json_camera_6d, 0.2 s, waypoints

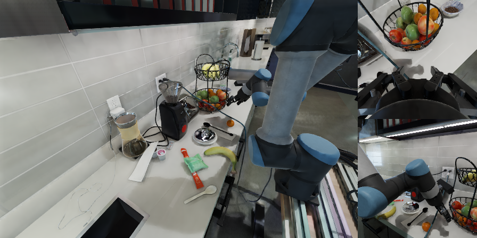R 374 -103 989, -22 44 87, 94 -12 30, 78. Camera 607, -7 -84 -55
{"arm": {"position": [0.374, -0.103, 0.989], "rotation": [-0.240, -0.888, 0.392, 0.945, -0.122, 0.304], "gripper": 0.078}}

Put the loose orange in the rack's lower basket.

{"arm": {"position": [0.351, -0.057, 0.948], "rotation": [0.114, -0.862, 0.494, 0.992, 0.075, -0.098], "gripper": 0.073}}
